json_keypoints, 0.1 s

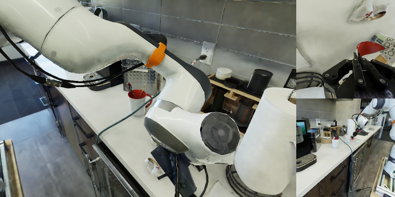R 586 -354 65, 36 42 -83, -5 90 43, 5. Camera 233 -585 548, 53 65 -54, 78 -62 2
{"arm": {"points": [541.9, -404.0, 164.5, 586.1, -365.3, 59.1, 584.9, -342.5, 70.0]}}

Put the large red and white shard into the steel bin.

{"arm": {"points": [537.2, -400.0, 178.6, 577.8, -358.3, 73.2, 577.2, -340.3, 82.0]}}
